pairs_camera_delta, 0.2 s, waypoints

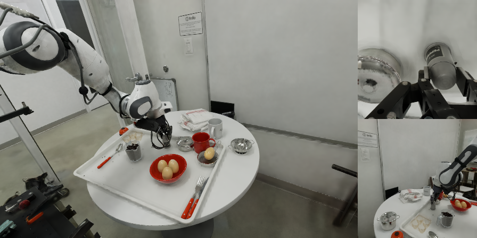R -74 101 965, 24 77 59, -84 -14 53, 37. Camera 585, -14 -88 -46

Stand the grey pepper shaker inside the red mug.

position x=+4 y=-1 z=+3 rotation rx=+0.0 ry=+0.2 rz=-0.4 grip=-37
